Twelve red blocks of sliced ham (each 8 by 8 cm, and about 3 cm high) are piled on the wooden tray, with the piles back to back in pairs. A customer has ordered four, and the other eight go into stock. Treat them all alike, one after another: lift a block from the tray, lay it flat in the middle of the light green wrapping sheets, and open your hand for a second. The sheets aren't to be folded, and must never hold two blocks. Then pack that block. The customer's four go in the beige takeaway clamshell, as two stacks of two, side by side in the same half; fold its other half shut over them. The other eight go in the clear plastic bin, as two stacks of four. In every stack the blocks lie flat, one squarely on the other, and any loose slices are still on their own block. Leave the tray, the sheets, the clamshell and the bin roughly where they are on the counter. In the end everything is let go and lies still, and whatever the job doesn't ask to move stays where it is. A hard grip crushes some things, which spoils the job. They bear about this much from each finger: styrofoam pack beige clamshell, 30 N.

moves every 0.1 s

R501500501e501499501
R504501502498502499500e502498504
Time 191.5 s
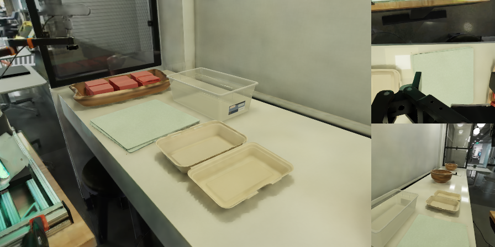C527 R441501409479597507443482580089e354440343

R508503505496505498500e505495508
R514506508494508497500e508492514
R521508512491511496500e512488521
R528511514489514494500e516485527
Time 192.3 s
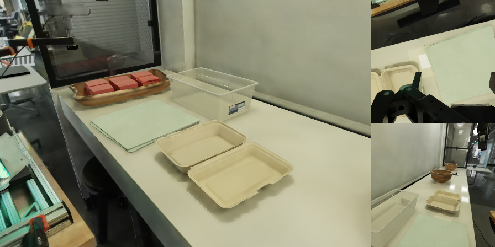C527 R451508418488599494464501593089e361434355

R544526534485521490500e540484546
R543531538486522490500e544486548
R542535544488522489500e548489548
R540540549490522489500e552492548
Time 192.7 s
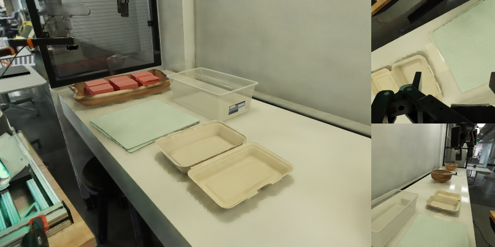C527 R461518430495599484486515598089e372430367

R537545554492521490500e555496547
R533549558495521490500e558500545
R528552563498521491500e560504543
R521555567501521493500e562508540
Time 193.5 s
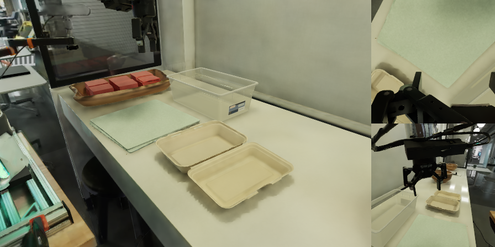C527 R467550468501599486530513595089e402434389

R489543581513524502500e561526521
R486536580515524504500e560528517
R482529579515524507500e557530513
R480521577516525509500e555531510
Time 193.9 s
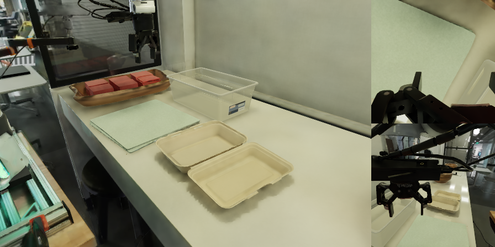C527 R460561491495600500551502586089e417441394

R480513575517525510500e551532507
R481506572517525512500e548532504
R482499567516524513500e544532502
R484493561515522513500e541531500
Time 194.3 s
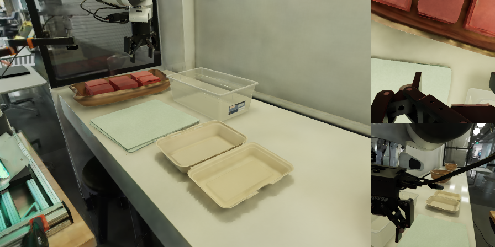C527 R453563508488598516568497573089e428447396

R487489555514521513500e536529499
R490486549513519513500e532527498
R493485542511517512500e528524497
R496485534509514510500e523521497
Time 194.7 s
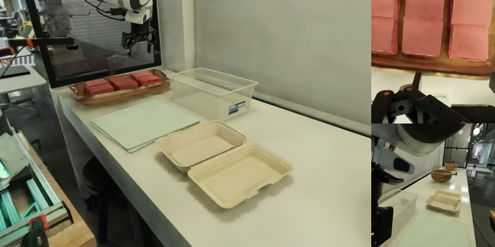C527 R448559524480593532582498558089e436454395

R498487527508511508500e519517497
R500491519506508506500e514513497
R501494512504505503500e509509498
R502497507502504502500
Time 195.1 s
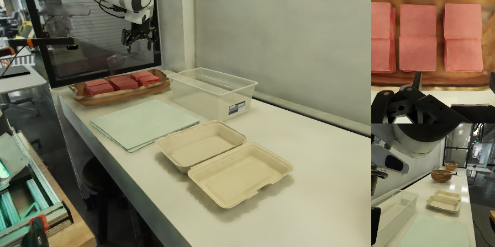C527 R447557529477590538586501552089e440458395

R502497505502503501500
R503497504
R503497503
R503498502
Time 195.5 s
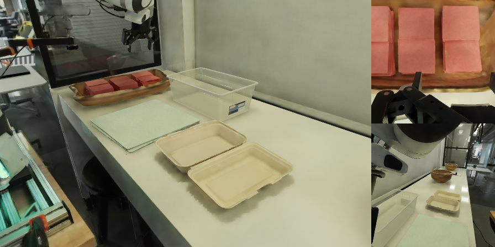C527 R448556529477589539586500550089e441458395

R501499501
hold
hold
hold
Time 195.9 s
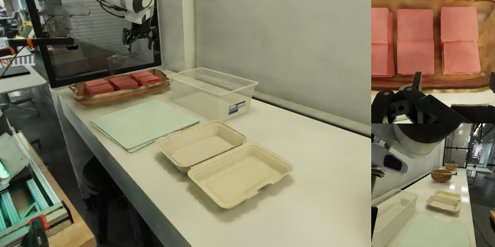C527 R448556530477589540587500550089e441459394

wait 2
R502508508498499499500
R503515516497499498500
R505525526496499498500
R505533532495499497500
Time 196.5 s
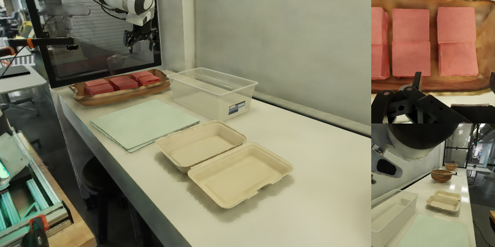C527 R449558532478589539587499550089e442461397

R505539534494498497500
R506542533493498497500
R507545529492498497500
R508543524493499497500
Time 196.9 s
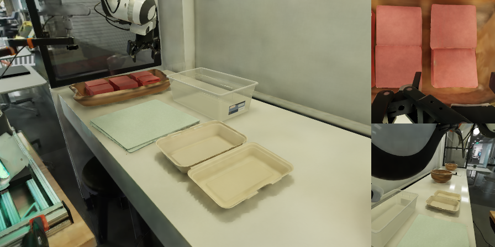C527 R449571542480592535586499551089e442470409

R508539520493499498500
R508533516494499498500
R507521511495499498500
R506517507496499498500
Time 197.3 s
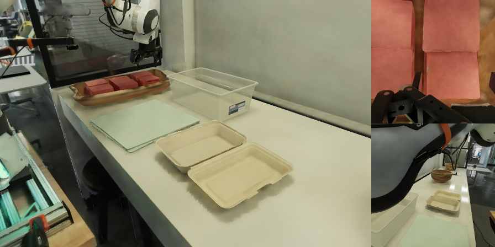C527 R450581546480593532586500552089e442478416

R505514504497499498500
R504514502497499498500
R504513502497499498500
R503512502497499498500
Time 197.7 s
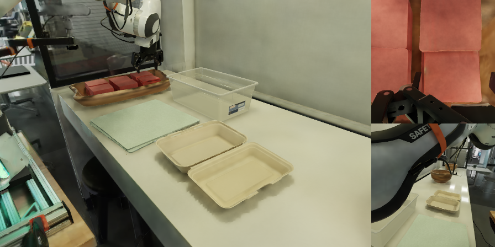C527 R451585547480593531586501552089e443481418

R503511502497499498500
R503511502497499498500
R503511502498499498500
R503508501498499498500
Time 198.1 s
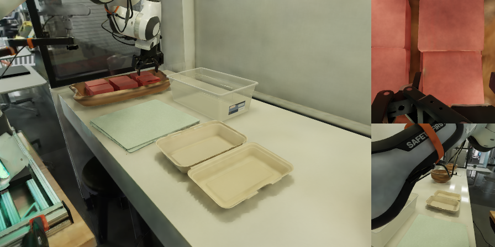C527 R451587547480593531586501552089e443483419

R503505501498499498500
R503503501498499498500
R503502502498499498500
R502501501498499497500
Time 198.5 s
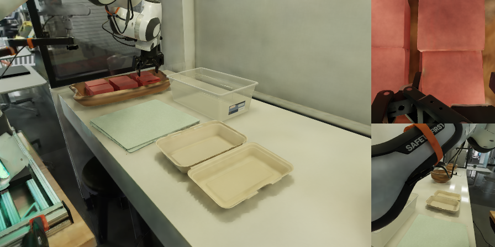C527 R451588547480593531586501552089e443483419

R502501501498499497500
hold
hold
R502499498
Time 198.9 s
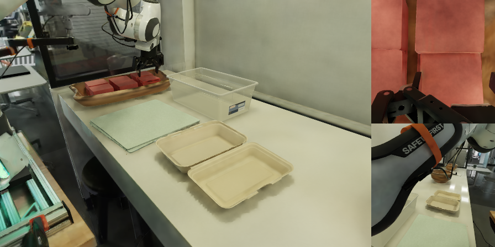C527 R451589548482594530585500552089e442484421

R502498496
R501498496
R500498496
R499498497
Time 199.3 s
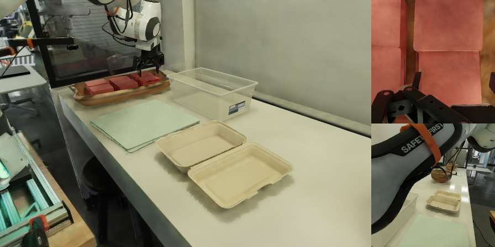C527 R452589548483594529585500552089e441483421

R499499497
R498500498
R498500498
R498501498
R498504498
R499506499
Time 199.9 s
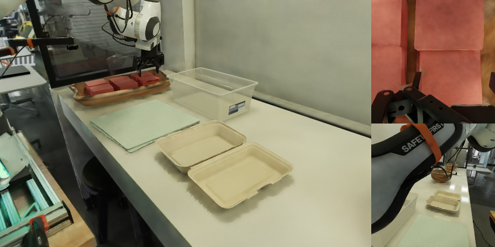C527 R451589548483594528585500552089e441483421

R500509500
R500510501
R500512503
R499513505
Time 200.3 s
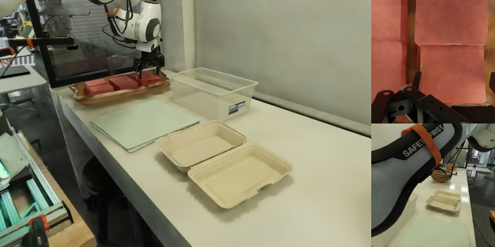C527 R452591546483595527585500552089e441483421

R498511506
R497512507503500501500
R497512507503500502500
R498511508503500501500
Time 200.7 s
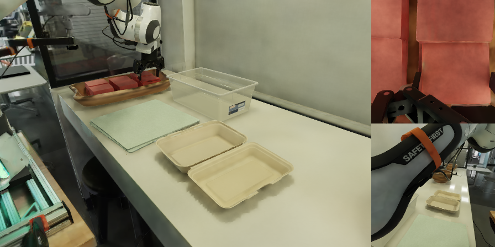C527 R452593545483595526585501552089e441484421

R497512508504500501500
R497512508504500501500
R497510509504500501500
R498508509504500501500
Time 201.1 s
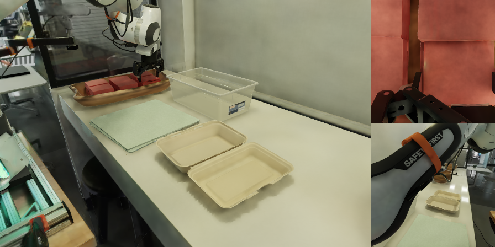C527 R451595545482595526585502552089e442485421

R499506510504500501500
R499505510504500500500
R499505510504500500500
R499505510504500500500
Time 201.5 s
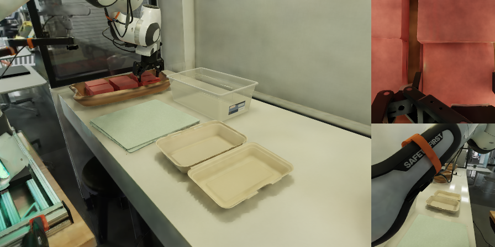C527 R451595546482595527585501552089e442485422

R499506508503500500500
R500505506
R501502504
R502500503
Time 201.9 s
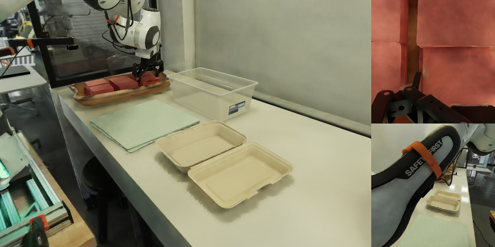C527 R450597547482594529585500552089e442487422

R502498502
R502498502
R501499501
hold
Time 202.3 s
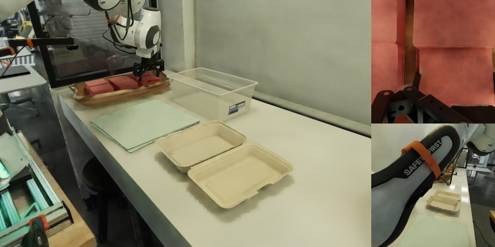C527 R451596547483594529585499552089e442487422

hold
hold
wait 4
R499500499499500501460
R499500499499500501460
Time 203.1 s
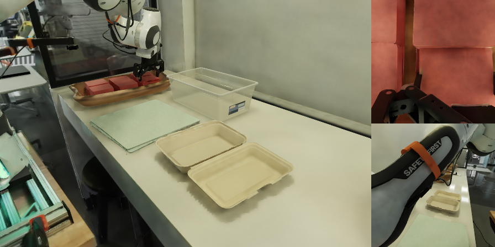C527 R451596547482594529585500552082e442487422

R499500499500500501460
R499500500500500501460
R499500500500500500460
R499500500500500500460
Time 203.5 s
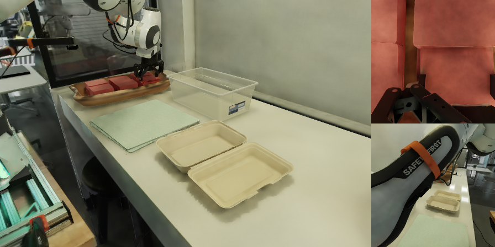C527 R451596547482594529585500552077e442487422

R499489500
R499477499
R500464495
R502452489
R504450476
